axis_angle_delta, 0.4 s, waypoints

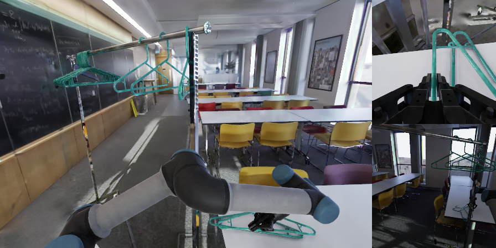R 651 -199 68, -52 49 -70, 71 70 -4, 9. Camera 37 -504 723, 61 74 -28, 77 -64 -3

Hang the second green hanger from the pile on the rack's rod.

position: -10.0 3.1 12.8; rotation: -0.84 0.40 -0.38 19.1; gripper: 0.0
